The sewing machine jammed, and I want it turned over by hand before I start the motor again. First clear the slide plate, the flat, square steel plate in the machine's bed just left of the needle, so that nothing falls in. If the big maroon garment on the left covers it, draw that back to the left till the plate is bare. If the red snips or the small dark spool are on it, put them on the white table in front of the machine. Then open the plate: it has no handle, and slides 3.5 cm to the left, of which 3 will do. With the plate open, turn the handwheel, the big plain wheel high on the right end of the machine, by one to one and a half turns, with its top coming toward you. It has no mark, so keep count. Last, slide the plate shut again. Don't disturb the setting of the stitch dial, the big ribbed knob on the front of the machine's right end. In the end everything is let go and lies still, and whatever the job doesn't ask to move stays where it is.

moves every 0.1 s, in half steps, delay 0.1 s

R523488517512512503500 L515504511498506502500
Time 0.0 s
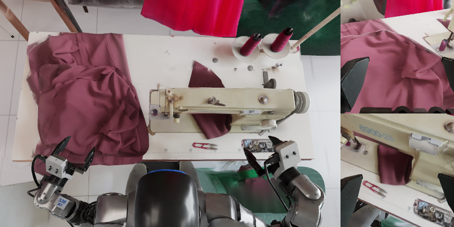C578 R573650260465560572591503541082e584644196 L441673260539524589592497460082e454684199

R544476534522524505500 L533506522496512504500
R564468545530534510500 L545510530494516506495
R568470544527536511500e500510506 L546510532492516508495e482490495
R570472538525536513500e500506502 L547512530492516508494e478488495
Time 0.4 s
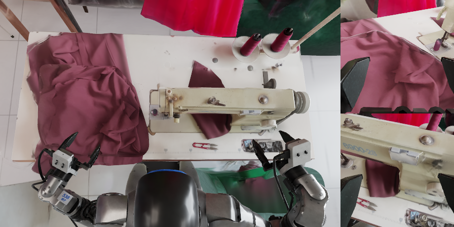C578 R582646266477547585597502525082e584647199 L447675265545528585589497454078e454684200

R568470536525534515500 L552510531494518506500
R570470532525536515500 L554510531496518504495
R571474528523536517500 L551512531494518506500
R573482524519536519500 L549514529492518508495
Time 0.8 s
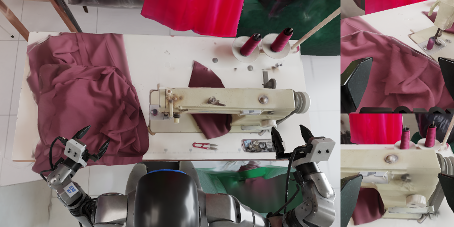C578 R593642271491535593600507506082e584649200 L455676269552532579584497446073e451683201

R573484522519536521500 L547516528492516508500
R573492520515536523500 L547518528492516508495
R569494518515536525500 L547520528494516508500
R567502515511536527500 L545520528494516508495
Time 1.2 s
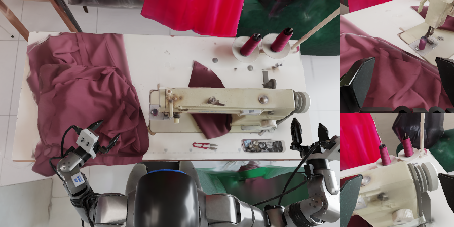C578 R609640275513524596595523481082e585652205 L464679274560537571577497436067e448683207

R563504515509534526500e503502522 L545522528492514506500
R559512513505534528500e503500520 L543522528492514508495
R555512515505532528500 L543524526492516508500e486492533
R547516516502530530500 L543526524494516508495e486492531
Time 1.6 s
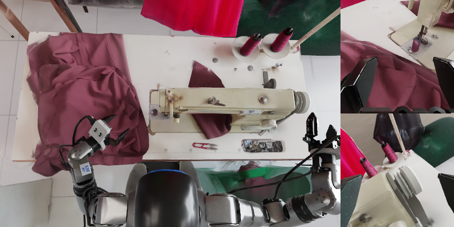C578 R620643277529525593585538464082e585653209 L471682279564542564572496430062e447683213

R543522516498528532500 L545526524494516506500
R535528516494526534500 L547524524494518504495
R529530516492526534500 L545524524494516506500
R519534517490522534500 L541528524494516508495
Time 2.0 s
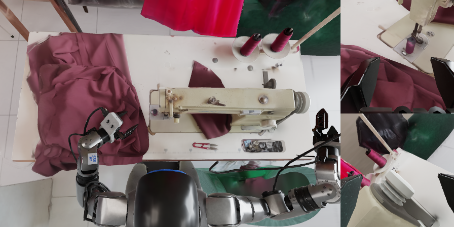C578 R628649279540534585567553448082e586653215 L479687283569546555565495424056e446682219

R513534517488520533500 L541530524496516508500
R501534518482518533500e497488554 L539532524496516508495
R493534518480516535500e495486560 L539530524496516508500
R483536515474512535500 L539532522496516506495
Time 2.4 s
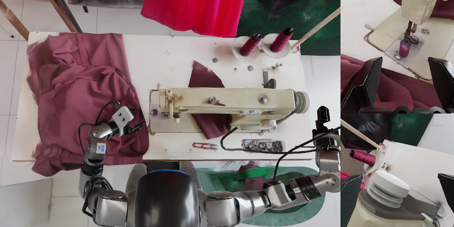C578 R631656282542549576546561436082e586652222 L486693286573551546557493418051e447682225

R482544505468510532500 L539532522498514506500
R484518505481504519500 L523520515500510504500
R490502503492500506500 L511506511502504504500
R498488504 L502496508
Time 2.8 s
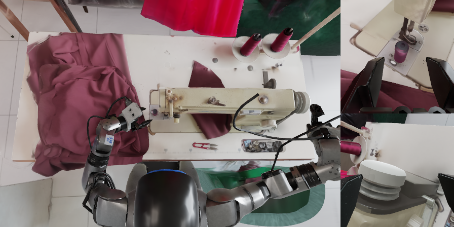C578 R628664283535568565530557424082e585649229 L492699288575555538550490414047e448682230

R498480506502498494500 L499490510
R498480506504498494500 L500490508
R498478508504498496500 L497490510
R498482508504496496500 L498492506
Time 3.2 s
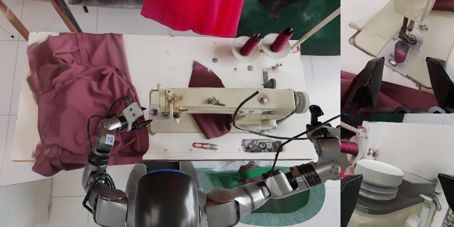C578 R628663283536567565530557424082e585649230 L492699288574555538550491414047e449682230

R498490504 L500492506
L500494504
hold
hold
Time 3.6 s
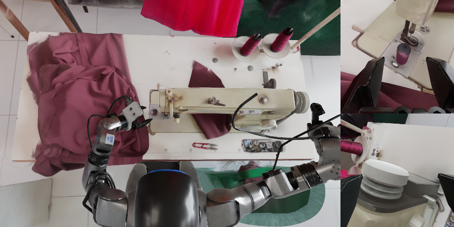C578 R628662283535567566532557425082e585649230 L492698289574555539550492414047e449682231

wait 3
L506510504
L514518509
L519526511500500498500
L516520507
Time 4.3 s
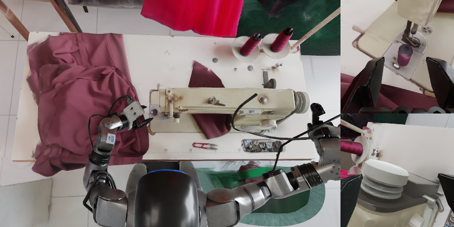C578 R628662283535567566532557425082e585648230 L493699290574555539551493414047e450682231

L516520507
L518522507
L522526509
L516520507
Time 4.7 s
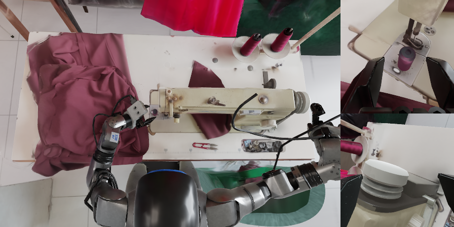C578 R628662283535567566532557425082e585648230 L496703292574554540551493414047e452683231

L516518505500502498500
L516518505
L518520505
L516520505
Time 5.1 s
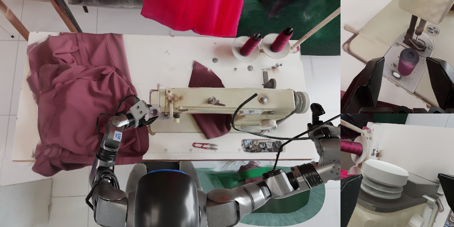C578 R628662283535567566532557424082e585648230 L498706293575553540551492414047e454684232

L514516505
L510510503
L508506498
L506502498500502500460
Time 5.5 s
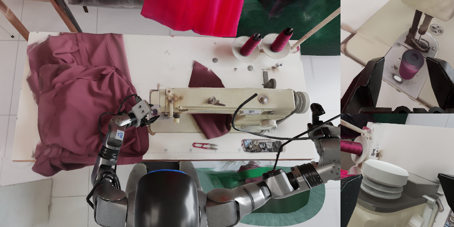C578 R628662283535567566532557424082e585648230 L499708294574553540551492414047e455684232

L506502498500502500460
L506502496500502500468
L506502498500502500481
L504502498500502500482
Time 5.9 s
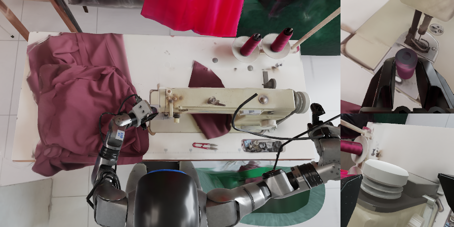C578 R628662283535567566532557424082e585648230 L499708294575553540551493414020e455684232

L502502498500502498482
L497490490
L493480482
L493480482
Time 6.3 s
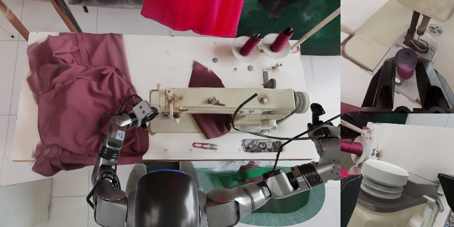C578 R628662283535567566532557424082e585648230 L499708293575553540550493414020e455684232

L495484488
L497490490
L495494490
L495494490
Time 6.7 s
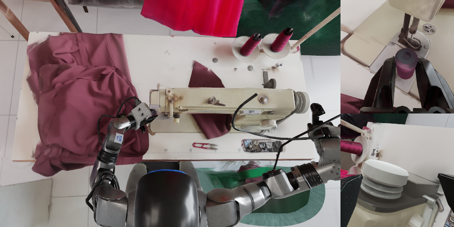C578 R628662283535567566532557424082e585648230 L499706291575553540551493414020e454685230

L497494490
L497492490
L497494490
L494494492
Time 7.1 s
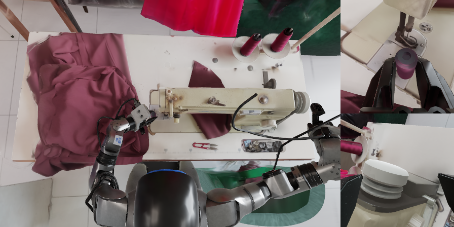C578 R628662283535567566532557424082e585648230 L498705289575553540551493414020e453685229

L496496494
L498496496
L498496498
hold
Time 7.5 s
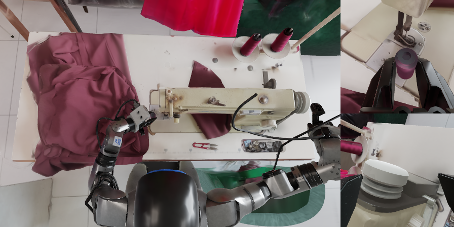C578 R628662283535567566532557424082e585648230 L498705289575553540551493414020e453685228

hold
hold
hold
hold
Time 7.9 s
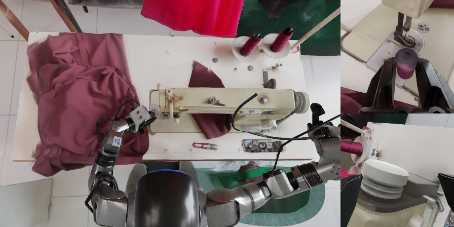C578 R628662283535567566532557425082e585648230 L498705288575553540550493414020e453685228

hold
hold
hold
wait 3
L510490466
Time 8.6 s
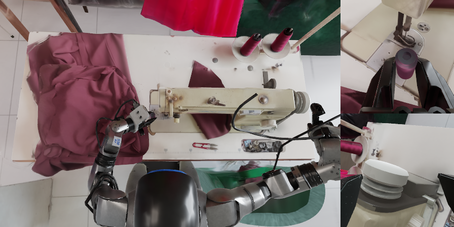C578 R628662283535567566532557425082e585648230 L498705288575553540550493414020e452685227

L517478433500496500490
L533476412
L543482410
L548508418504498500490
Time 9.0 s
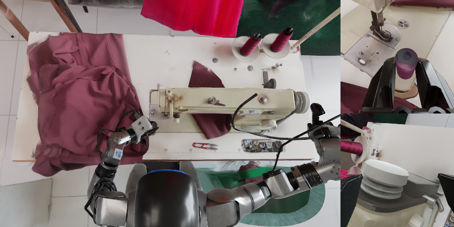C578 R628662283535567566532557425082e585648230 L502702274575553540552491415020e453686217

L546532426504496502490
L532532456
L519520483
L510510499
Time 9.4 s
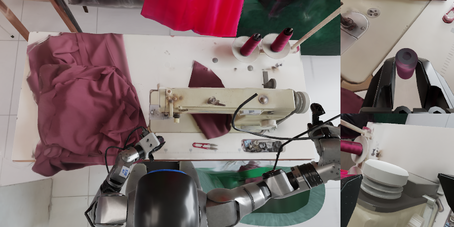C578 R628662283535567566532557425082e585648230 L507707265574553542554492416020e455686207

L506508496
L504504496
L504504496
L504504496
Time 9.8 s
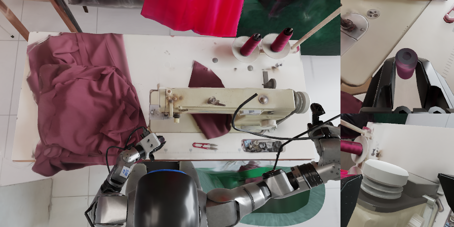C578 R628662283535567566532557425082e585648230 L507707266574553542553493416020e455686207

L504504496
L504504496
L502502498
hold
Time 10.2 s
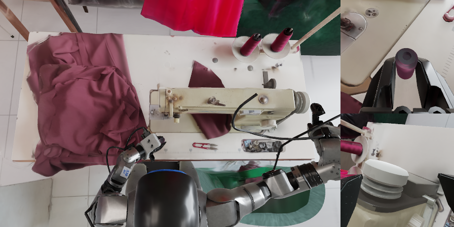C578 R628662283535567566532557425082e585648230 L507708265574553542553493416020e455686207

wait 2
L500500500500500500528
L500500500500500500528
L500500500500500500522
L500500500500500500505
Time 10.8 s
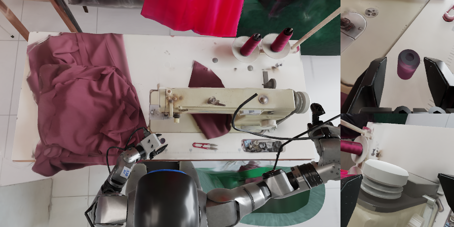C578 R628662283535567566532557425082e585648230 L507708265574553542553493416044e455686207

hold
hold
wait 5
L480470495
L461442488
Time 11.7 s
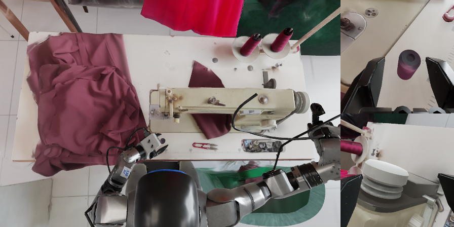C578 R628662283535567566532557425082e585648230 L507707265573553542553493416046e454686207

L444420499500498500482
L445418511498500498482
L463446512498500498489
L480478503
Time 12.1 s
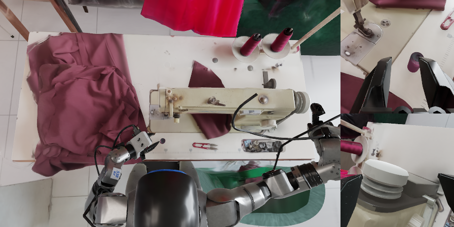C578 R628662283535567566532557425082e585648230 L499695266573553543554495416030e451685210

L494498496
hold
hold
hold
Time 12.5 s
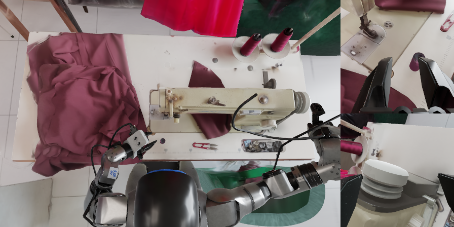C578 R628662283535567566532557425082e585648230 L498694266573553543554493416029e450685211

hold
L500500500e498500502
L504500504e498500504
L508498508502500498500e498500508
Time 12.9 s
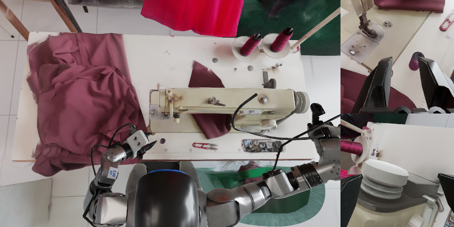C578 R628662283535567566532557425082e585648230 L498694266574553542553493416029e450685212

L511498513502498496500e497500512
L515500517e495498514
L519498521502498494500e495498522
L523500523502496494500e493496522
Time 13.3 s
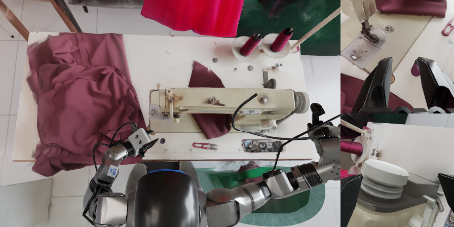C578 R628662283535567566532557425082e585648230 L499693269574551544554494416029e450685214

L523500525502494492500e493496522
L525498529501492490500e493494528
L521498529499490490500e492494530
L518500531495486490500e492492532
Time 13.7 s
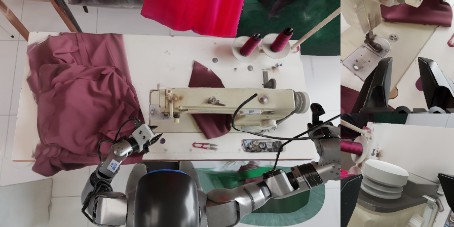C578 R628662283535567566532557425082e585648230 L503693273574548548557493418029e448684218

L514500531492484492500e492492532
L512504533490482491500e494490534
L506506532488478493500e492488534
L500510534486476495500e492488532
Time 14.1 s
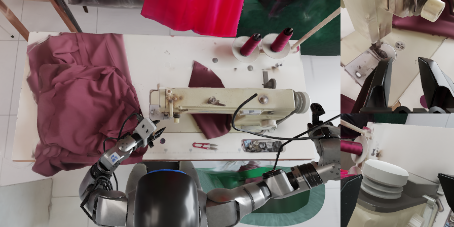C578 R628662283535567566532557425082e585648230 L505693279571547553565488425029e447682224

L494512532482474497500e494486532
L486516531480472501500e494486532
L480520529480470503500e494484530
L477522527480470505500e495484526
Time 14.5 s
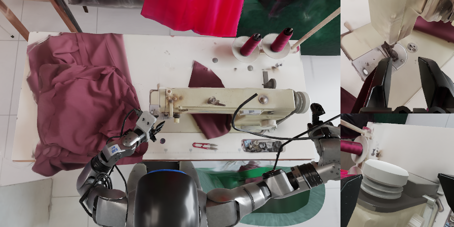C578 R628662283535567566532557425082e585648230 L503696285560554559577481439029e445680230

L473522525480470505500e495486524
L469520522480470507500e495486524
L467518520482472509500e495486522
L469516516482474509500e497486520
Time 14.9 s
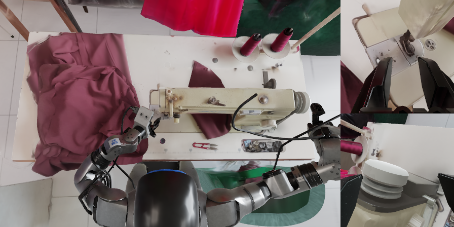C578 R628662283535567566532557425082e585648230 L498700288547564561587479455029e444677234

L469514512484478509500e497488518
L473510511488482507500e497490514
L477506511492486506500e497492510
L485502511496490504500e500494508
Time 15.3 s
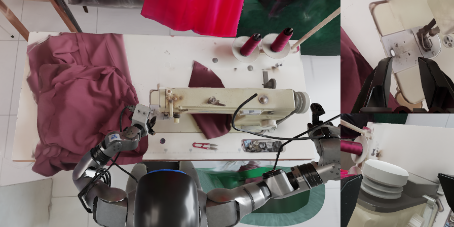C578 R628662283535567566532557425082e585648230 L494703288538571560592480465029e444676236

L491498510498492502500e500496506
L493494510
L495492510
L495492512
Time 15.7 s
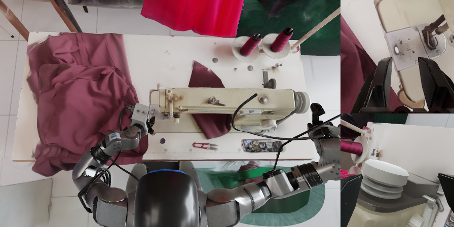C578 R628662283535567566532557425082e585648230 L493704288535573559593481468029e444675237

L495492512
L496494508
L498496506
L498496504
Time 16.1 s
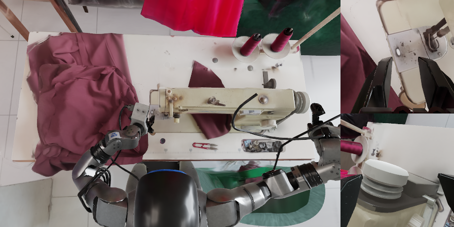C578 R628662283535567566532557425082e585648230 L493703289535573559593481469029e444675237

L498498504
hold
hold
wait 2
R500502508 L510516505502502500486
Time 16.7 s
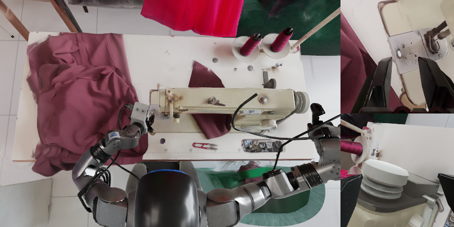C578 R628662283535567566532557425082e585648230 L493703289535572560593481469029e444675237

R499502516 L519530511502502500486
R501502520 L521546513502500500478
R503504520 L518554509500500500485
R503504520e493496524 L506548498
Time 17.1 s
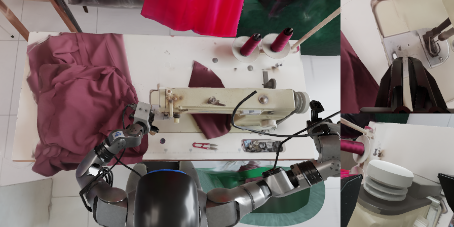C578 R627662286535566566532558425082e585647232 L496709291536571560593479469000e446677237

R501506520e493498524 L497544484
R501512518 L493538478
R501516516 L491540476
R499514520 L491538476498504506500
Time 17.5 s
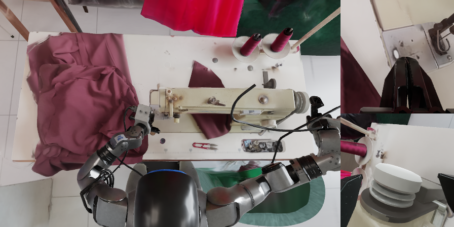C578 R627662290535566566532557425082e584646235 L496712291538567563592477470000e447679234

R499510522 L491536476493504510500
R499512520 L479534475489506517500
R501512520 L465534474487510523500
R501514518 L455534474487512527500
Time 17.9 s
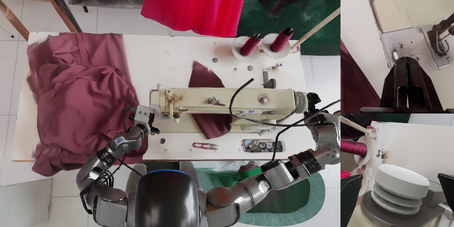C578 R627664293535566566532558425082e584645236 L496712291538567564592479466000e445678233

R499518518 L449534473487512527500
R501516516 L449534473487510527500
R499518516 L447534475486510529500
R497522514 L447534475486510529500
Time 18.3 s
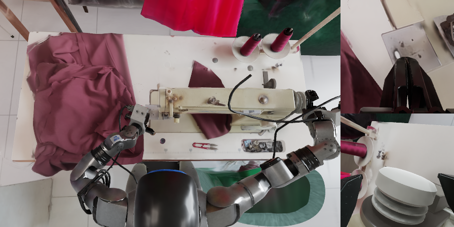C578 R628666296536567566532557424082e583645238 L490712291535570561591488461000e442675234

R497522514 L445534473486510529500
R497522512 L455534474487506523500
R497522510 L469534474485504517500
R502540492 L477534475487502515500
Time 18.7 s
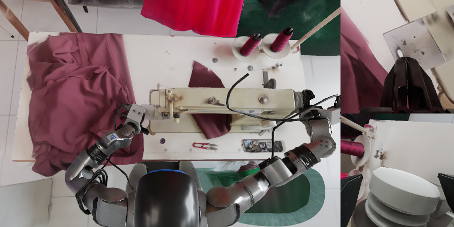C578 R627670297535567566532557425082e583646237 L486712291533573560590494457000e440672235

R509560472 L477534475487500513500
R514568461 L477534477487500513500
R519590443490504501500 L477534475487500513500
R519586445480508501500 L477534475487500513500
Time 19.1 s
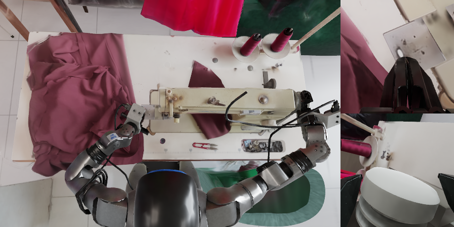C578 R628671297533557576536566435082e583650235 L486712291533574559590495457000e440672235

R517580447472512503500 L477534475487500511500
R515582447464514504500 L477534475487500511500
R515582447464512504500 L477534475487500511500
R517582447462512504500 L477534475487500513500
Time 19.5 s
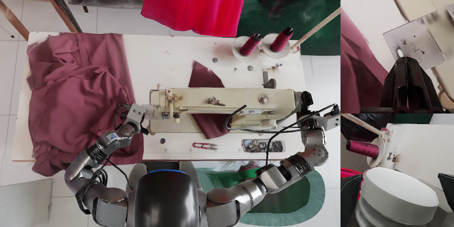C578 R628671297532551580538570439082e583652233 L486712291533574559590495456000e440672235

R515582447462512504500 L477534475487500513500
R515582447462514504500 L477534475487500513500
R515584447462514504500 L477534477487500513500
R517582447462514502500 L477534477487500513500
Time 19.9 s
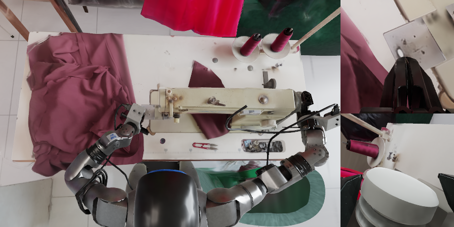C578 R628671297532552580538570440082e584652233 L486712291533574559590495456000e440672235

R517582447462514504500 L479534475487500511500
R515582447462514504500 L477534475487498511500
R513586439462514504500 L477534477487498511500
R509588432462514502500 L477534477487498511500
R504588422462512504500 L477534475487500513500
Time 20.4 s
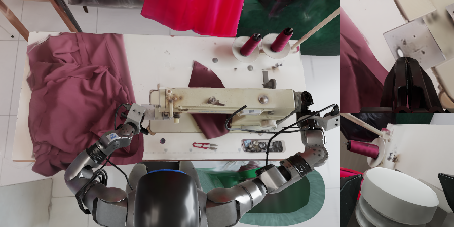C578 R628671297533550580538571441082e583654231 L486712291533574559590495456000e440672235

R500590414460512506500 L477534475487500513500
R497588412458512506500 L477534475487500513500
R492590415456510508500 L477534475487498511500
R492576423458508508500 L477534477487498511500
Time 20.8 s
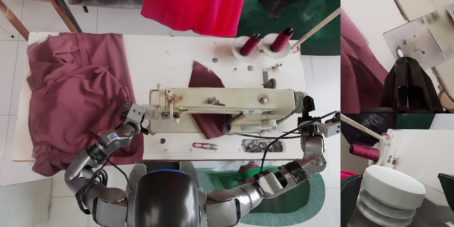C578 R628669291537548580537571440082e583658228 L486712291533574559590495456000e440672235

R487568431457506512500 L477534477487500511500
R489562443461506512500 L477534475487500513500
R488558451465504510500 L479534475487500513500
R493520450470500508500 L479534475487500513500
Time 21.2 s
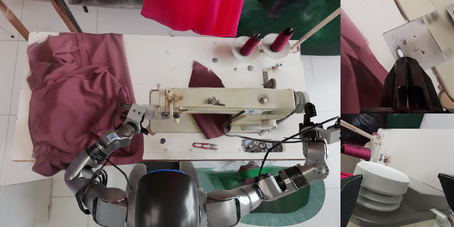C578 R628669286538554575534567434082e583658226 L486712291533574559590494456000e440672235

R497484446474500507500 L477534475487498513500
R497474488484498507500e506464530 L477534475487498513500
R498452544e501458552 L477534477487498513500
R499472560 L477534477487500511500
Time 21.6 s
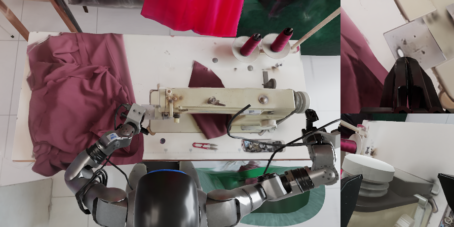C578 R627664284535563569533560427082e584653229 L486712291533574559590495456000e440672235

R501520554490502501500 L477534477487500511500
R503544558492502502500 L479534477487500511500
R503560562494502500500 L479534475487498511500
R504546542 L479534475487498513500
